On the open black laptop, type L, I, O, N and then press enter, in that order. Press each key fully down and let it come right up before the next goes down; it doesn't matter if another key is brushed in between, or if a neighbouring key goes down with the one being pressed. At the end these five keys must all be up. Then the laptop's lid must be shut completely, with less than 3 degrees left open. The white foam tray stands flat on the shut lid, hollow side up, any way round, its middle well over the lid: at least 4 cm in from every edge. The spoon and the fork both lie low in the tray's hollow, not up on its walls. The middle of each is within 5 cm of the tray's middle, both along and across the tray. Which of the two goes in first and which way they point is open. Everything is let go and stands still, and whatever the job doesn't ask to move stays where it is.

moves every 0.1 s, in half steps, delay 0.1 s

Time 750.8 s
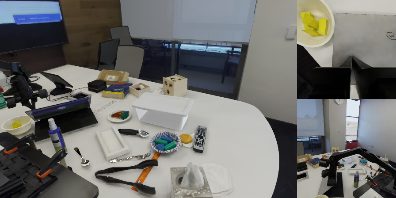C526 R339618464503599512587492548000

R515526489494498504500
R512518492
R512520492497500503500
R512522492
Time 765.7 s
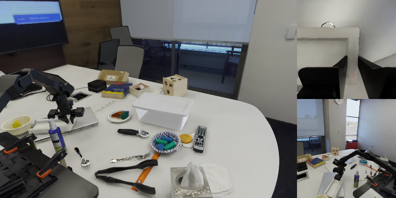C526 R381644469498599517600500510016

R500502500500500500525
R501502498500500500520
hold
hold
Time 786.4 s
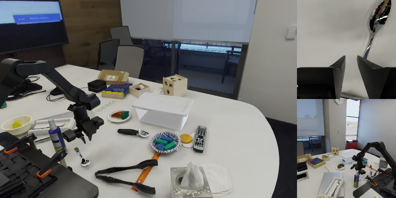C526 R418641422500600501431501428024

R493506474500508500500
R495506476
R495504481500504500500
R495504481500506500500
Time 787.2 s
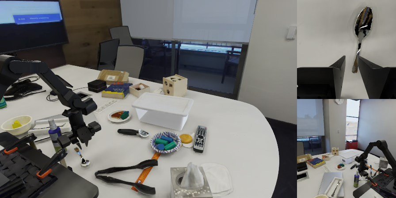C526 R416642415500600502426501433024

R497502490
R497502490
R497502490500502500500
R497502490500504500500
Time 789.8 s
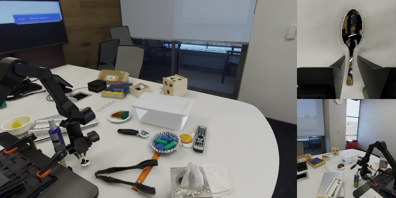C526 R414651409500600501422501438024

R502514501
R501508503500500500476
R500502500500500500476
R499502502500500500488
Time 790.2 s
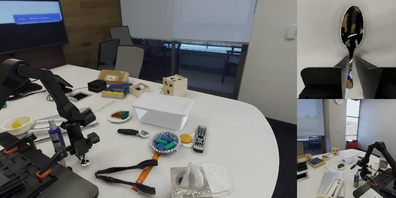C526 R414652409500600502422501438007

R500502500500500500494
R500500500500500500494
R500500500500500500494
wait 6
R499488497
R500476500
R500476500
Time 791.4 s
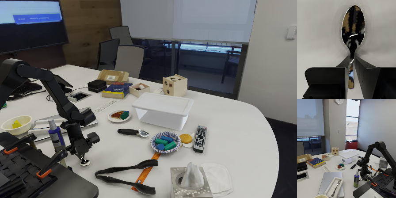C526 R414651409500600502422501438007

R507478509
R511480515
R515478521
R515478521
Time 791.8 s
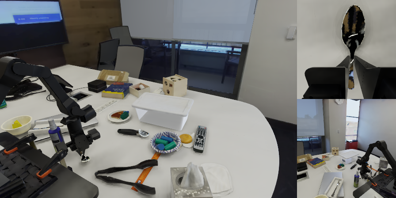C526 R415647411500600501422500438007

R513476521
R511482515
R512484518
R515484521
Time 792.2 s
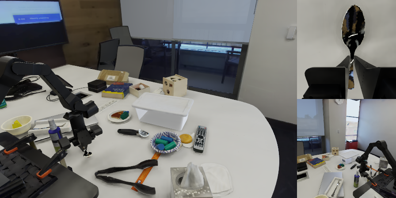C526 R418644414500600501422501438007

R516482524
R517484522
R519482523
R517482522
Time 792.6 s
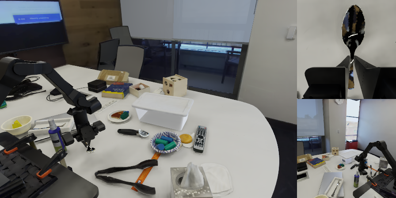C526 R421640419500600501422501438007

R515484521
R515484521
R515484521
R516482524
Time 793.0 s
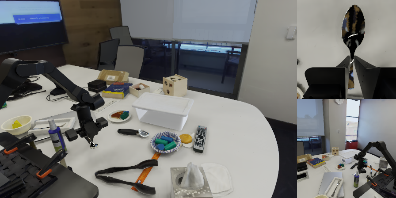C526 R424638423500600501422501438007

R516482524
R517482522
R514484523
R515484521
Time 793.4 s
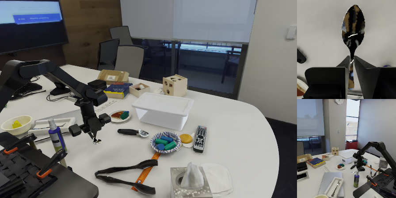C526 R427635426500600501422501438007

R515484521
R517482522
R517482522
R517482522
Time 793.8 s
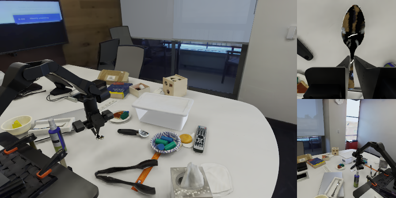C526 R430633430500600501422500438007

R511486515
R505492509
R500498504
hold
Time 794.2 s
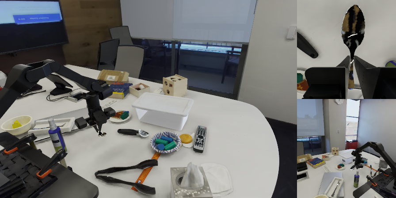C526 R431632432500600501422500438007

hold
R501496503
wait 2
R493498512503496499494
R465500538503484497494
R426502569503466497494
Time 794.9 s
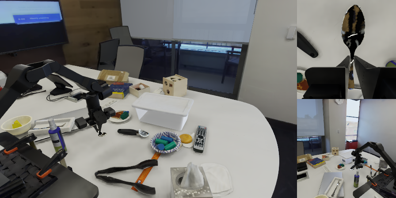C526 R429631435500600502424502435007

R387502599506450496494
R353504613507438494494
R323504612509432495494
R301504602509428495494
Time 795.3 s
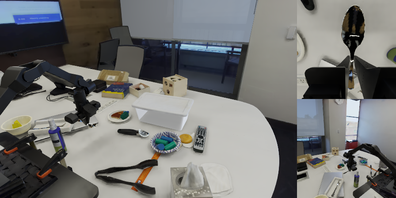C526 R402632455502600507456507411007

R293504584509430495494
R300504561508434497494
R320502539508442497494
R362504521507456499494
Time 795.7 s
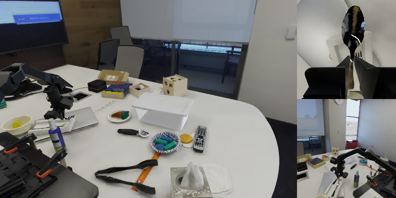C526 R363634468499599513501513401007

R414502510504474500494
R468502504501490498494
hold
hold
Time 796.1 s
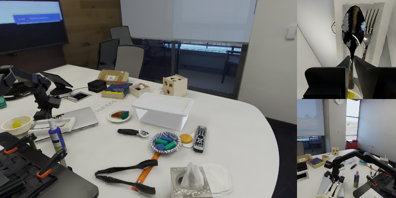C526 R352634469498599515512515402007

hold
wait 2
R500510500
R500520500
R499524502
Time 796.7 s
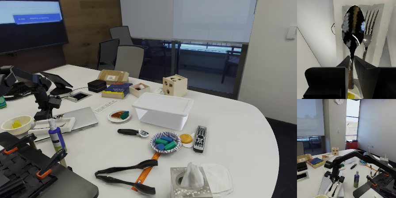C526 R352636469498599515512515402007

R499524502
R499524502
R501520503
R501518503
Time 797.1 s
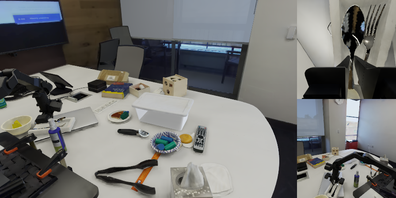C526 R352641469498599514512514402007

R499514502
R500514500
R502514501
R500508500500500500514
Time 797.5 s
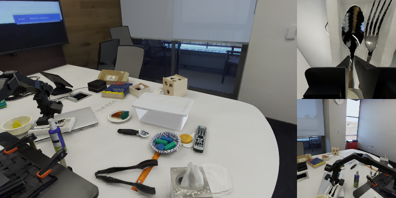C526 R352644469498599514512515402007

R500502500500500500513
R499498502502500501512
hold
hold
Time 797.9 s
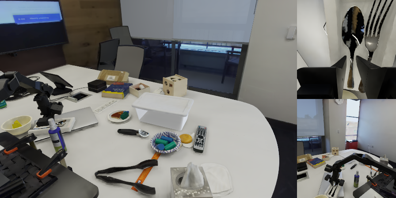C526 R352644470498599515512515402018

hold
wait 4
R501490498
R501478498
R500474500
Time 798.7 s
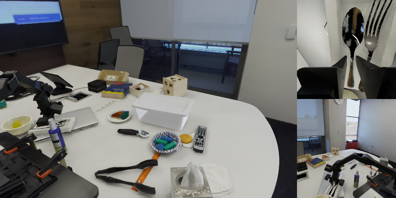C526 R352641470498599515512515402018

R498474499500500500507
R501470498500500500507
R502470496500500500505
R500470496500500500516
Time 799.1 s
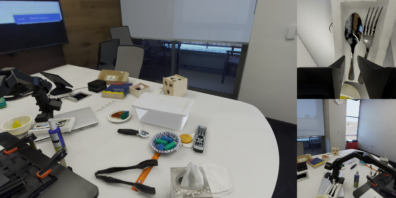C526 R353636469498599515512515402029

R500472494500500500516
R499472491498500499508
R500480496
R500478496500500500515
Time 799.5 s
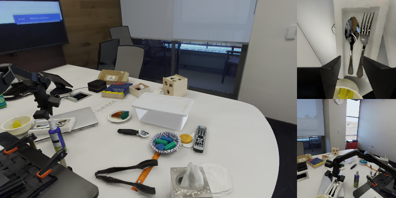C526 R353631468498599514512515402045

R500474496500500500516
R500472494500500500508
R500478496
R500478494500500500515
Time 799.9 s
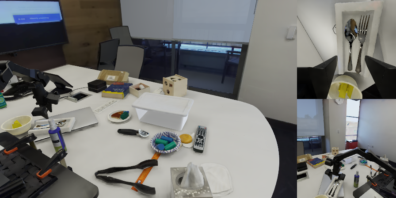C526 R353626468498599515512515402060

R500476494500500500516
R500472494500500500508
R500478496
R500478494500500500513
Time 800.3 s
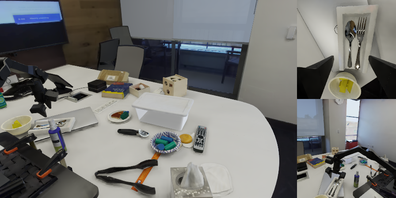C526 R353621467498599515512515402073

R500474494500500500514
R500470494500500500508
R501482498
R500494500
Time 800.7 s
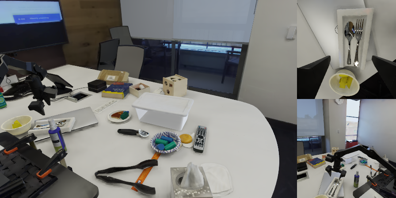C526 R353616466498599515512515402086

hold
hold
hold
hold
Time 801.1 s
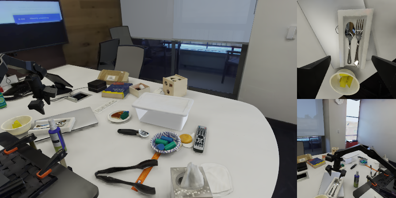C526 R353616466498599515512515402086

hold
hold
hold
hold
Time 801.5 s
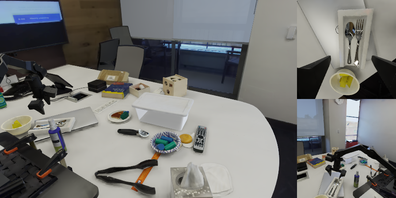C526 R353616466498599515512515402086

hold
hold
hold
hold
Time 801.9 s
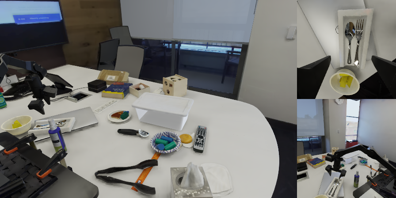C526 R353616466498599515512515402086

done
